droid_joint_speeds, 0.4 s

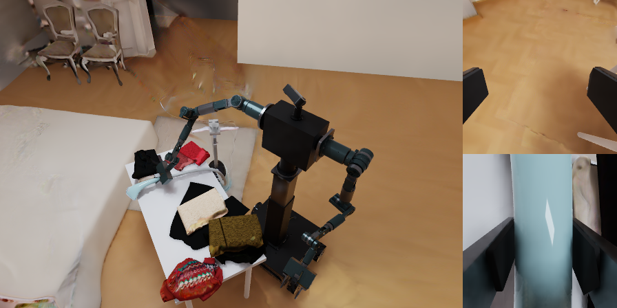R joints -47 37 2 -52 28 33 67, 518 -795 65, 40 -49 -78, -39 -86 35, 36. L joints -80 -89 103 -104 15 46 -19, 602 415 185, 75 1 -66, 1 -100 0, 80. Torso joints 252. Base. Head -29 49. Camera 1292 614 1845, -53 -46 -71, -66 75 0

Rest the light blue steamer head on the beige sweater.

[0.21, -0.39, -0.14, -1.01, -0.25, 0.44, 0.22, 1.00, 0.00, 0.00, 0.00, 0.00, 0.00, 0.00, 0.00, 0.00, 0.000, 0.000, 0.000, -0.002, 0.00, 0.00]
